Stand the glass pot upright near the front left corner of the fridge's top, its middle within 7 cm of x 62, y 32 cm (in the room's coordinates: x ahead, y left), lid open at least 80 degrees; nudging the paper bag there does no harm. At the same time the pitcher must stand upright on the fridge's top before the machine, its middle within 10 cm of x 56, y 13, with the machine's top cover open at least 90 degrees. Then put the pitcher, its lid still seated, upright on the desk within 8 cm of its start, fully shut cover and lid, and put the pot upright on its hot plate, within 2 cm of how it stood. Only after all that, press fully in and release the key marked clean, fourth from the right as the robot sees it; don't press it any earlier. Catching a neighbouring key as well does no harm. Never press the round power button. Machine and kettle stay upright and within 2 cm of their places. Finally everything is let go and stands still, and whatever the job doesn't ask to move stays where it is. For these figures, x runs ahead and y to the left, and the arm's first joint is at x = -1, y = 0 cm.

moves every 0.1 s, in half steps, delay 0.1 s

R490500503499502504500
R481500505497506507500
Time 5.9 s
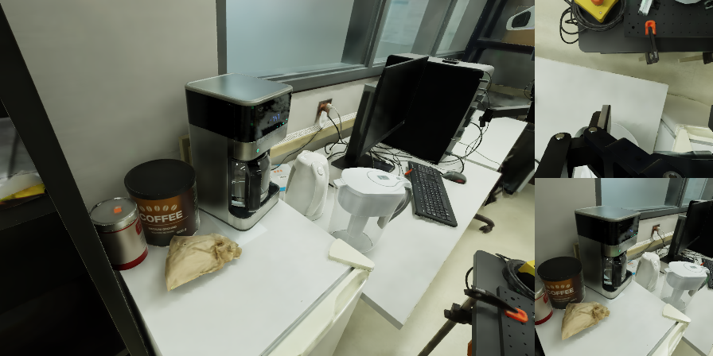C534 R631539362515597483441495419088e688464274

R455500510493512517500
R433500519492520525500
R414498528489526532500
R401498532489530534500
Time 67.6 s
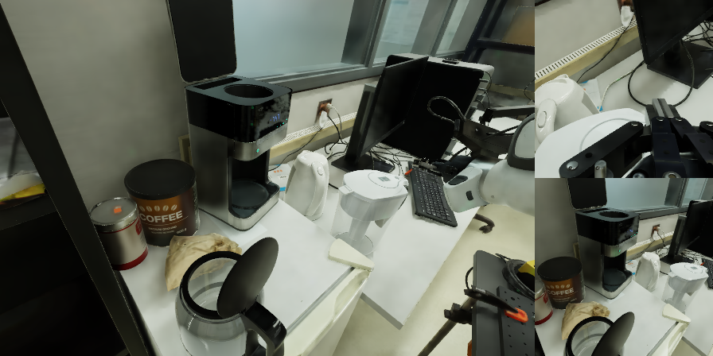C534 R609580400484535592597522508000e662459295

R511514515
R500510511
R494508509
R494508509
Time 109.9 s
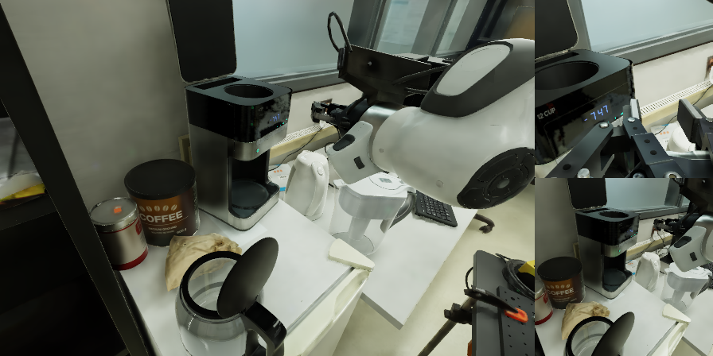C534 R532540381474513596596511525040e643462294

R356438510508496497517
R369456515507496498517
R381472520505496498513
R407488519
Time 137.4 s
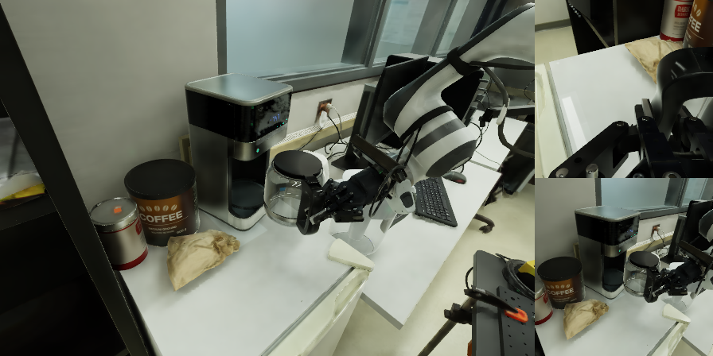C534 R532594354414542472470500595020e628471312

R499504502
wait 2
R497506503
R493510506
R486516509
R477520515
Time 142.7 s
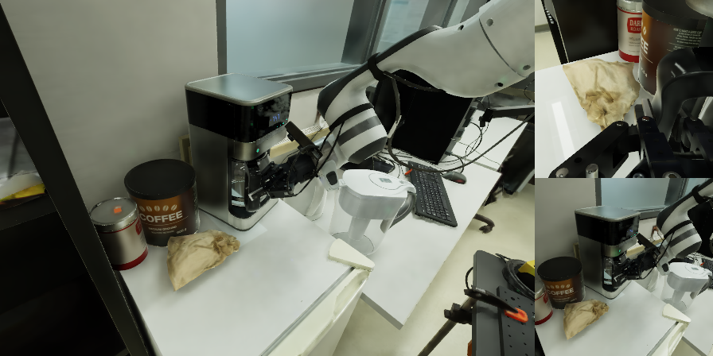C534 R498598376414542472469500595020e608492321

R502510501501500498512
R503508497
R505506498
R504506500
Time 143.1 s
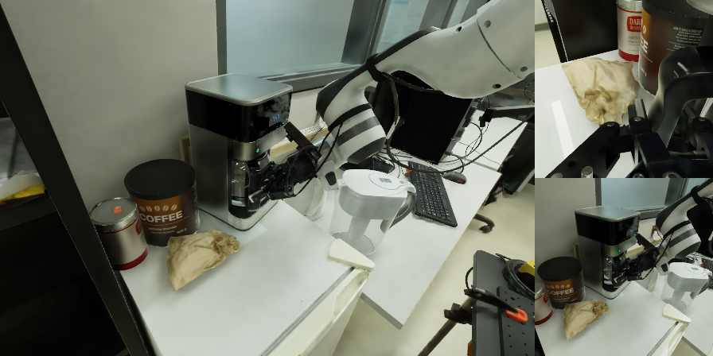C534 R498598376414542472469500595031e608492322

R504506500
R504506500
R504506500
R504506500
R504506500
R514500501
R524496505
R549484513
R572472520
R586458523494506500500
R594444518488508502500
R584436505475516503500
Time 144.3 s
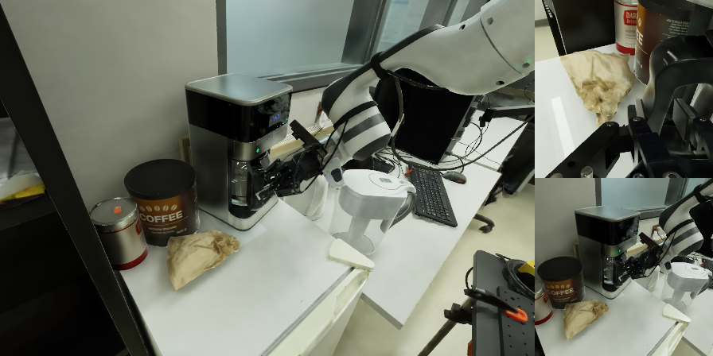C534 R503598380414544473470500595032e609491323

R571426495464522505500
R557422486457526507500
R549422480452530507500
R544426474448530507500
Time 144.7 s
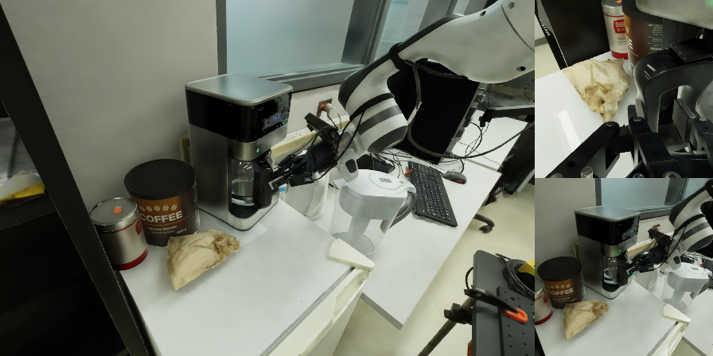C534 R510592383412540475479513597032e614486323

R543430472448532507500
R543428474448532507500
R544428474447532509500
R545428473447532509500
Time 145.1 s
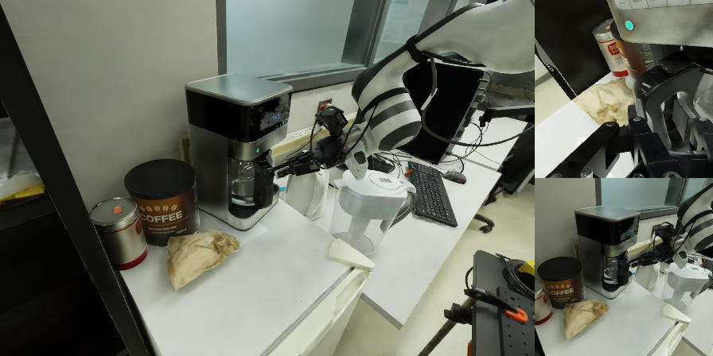C534 R513585383408534480493535593032e619481321

R545430473447532509500
R546432471446532507500
R546434471446532507500
R544436474448534506509
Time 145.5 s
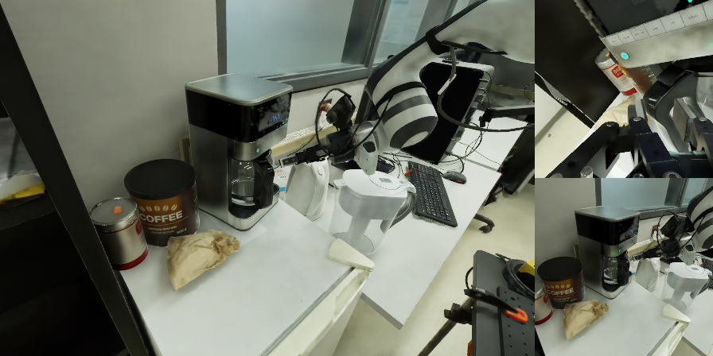C534 R516578383405528486505556583032e624477319

R542438476448534506509
R538440479448534506514
R535440482448534506508
R534442485448532506514
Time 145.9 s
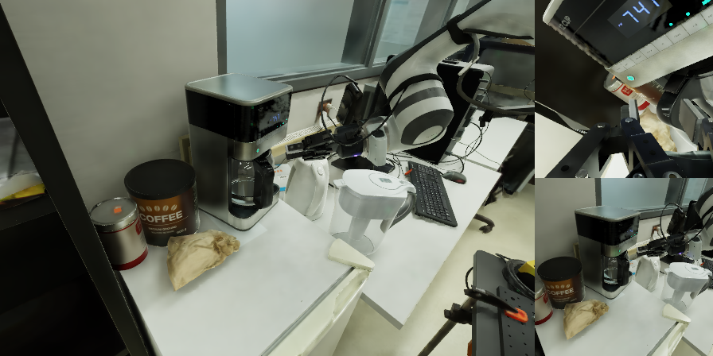C534 R518570383403524496517576563049e630472316

R532444485449532504508
R532444485449532504513
R530446484449534504508
R531446482448532506514
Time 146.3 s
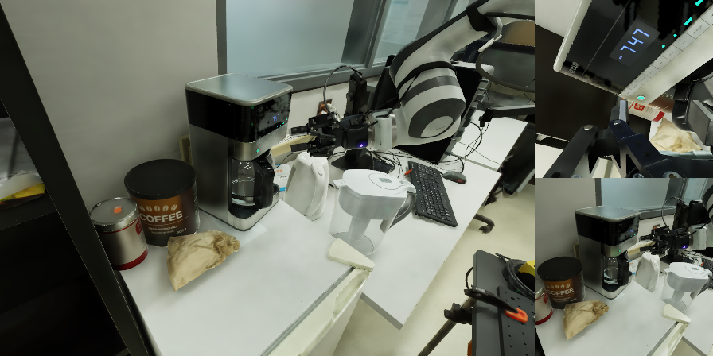C534 R519564385403523504523587543062e634469313

R531448482448532506508
R531450482448532506520
R531450482449532504515
R531452482449532504512
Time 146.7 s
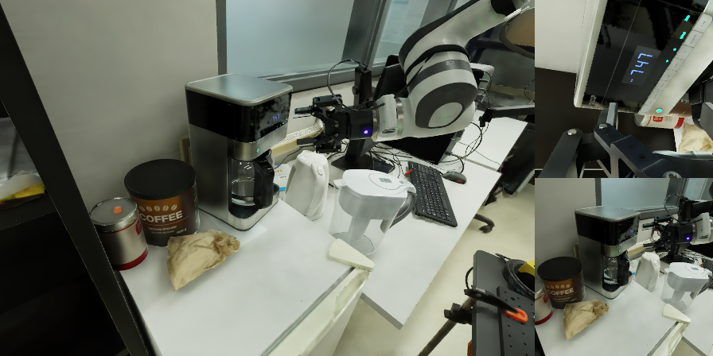C534 R520557387404524514526595518081e638466309

R529452481449530504500
R527460481457526505500
R525468480466520504500
R523480481477514504500
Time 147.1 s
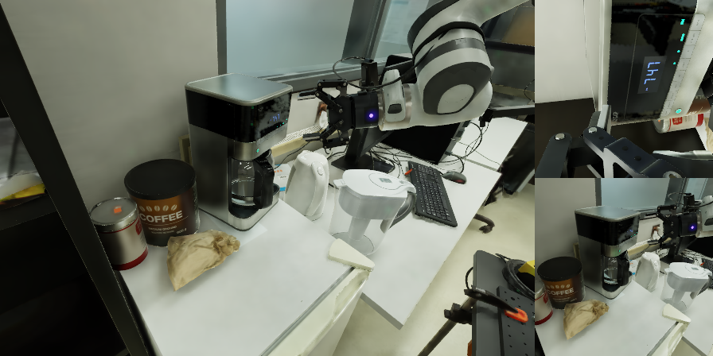C534 R521551388406527521526596493088e642464306

R521490480486508503500
R519496479490504503500
R519498479495504502500
R519498479
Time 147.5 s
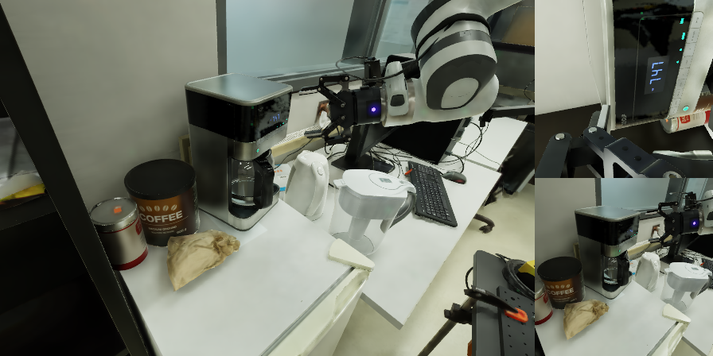C534 R522549388407528523525596486088e643463305

R519498479
R517498479
R515496482
R513496490
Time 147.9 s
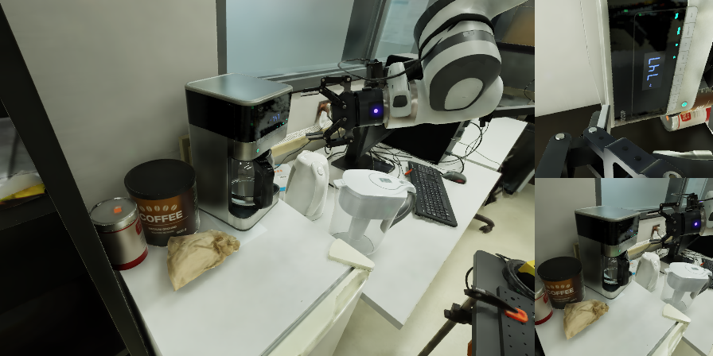C534 R523549386407528523524596484088e645463304

R507498498
R503500503
R499502504
R497502503
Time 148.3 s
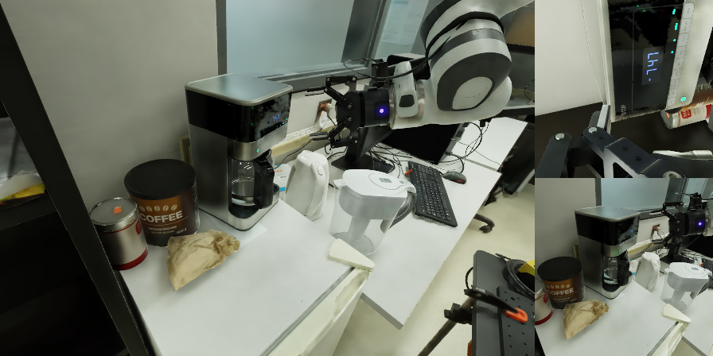C534 R524548385407527524524596483088e647462303

R495502502
R495502502
R497502503
R497502503
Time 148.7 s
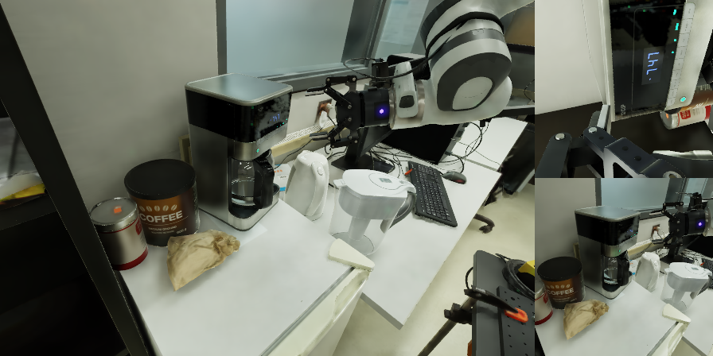C534 R524548385407527524524596484088e647462303

R497502503
R497502503
R497502503
R494522504501494498460
R492540503500490494460
R490568505502482490460
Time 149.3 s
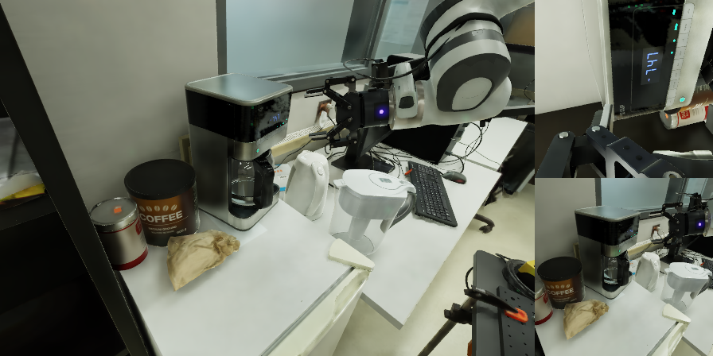C534 R524550385407528523525596485075e645463304

R487588506503478486460
R486600508503474486460
R486576509502480490460
R486578509502480490460
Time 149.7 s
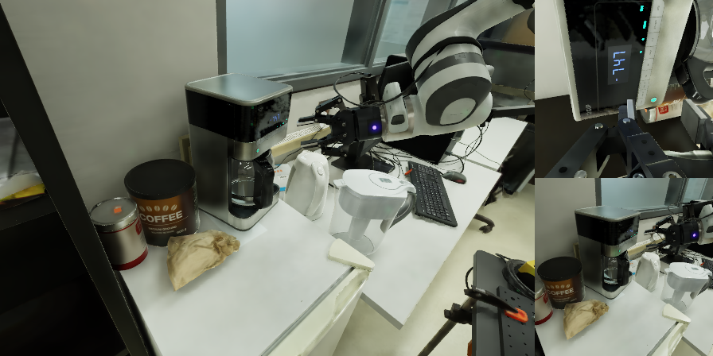C534 R524561384407532515531594490042e640465307

R486580509503478488463
R486590508503474486473
R488572508502480490482
R486578508500480489492
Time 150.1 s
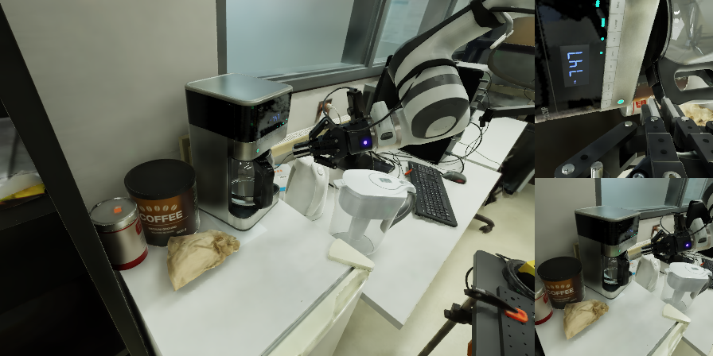C534 R522574385408538506538593496000e632470312

R484584507501478487500
R485592505503474486500
R473594502503478488500
R465594497501482492500
